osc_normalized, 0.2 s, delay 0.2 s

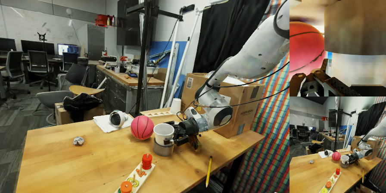R 536 65 74, 25 94 -25, -97 26 0, 83. Camera 131 433 418, 80 -53 -30, -52 -85 10

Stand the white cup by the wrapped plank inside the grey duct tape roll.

[-0.016, -0.079, 0.001, 0.000, 0.000, 0.000, -1.00]
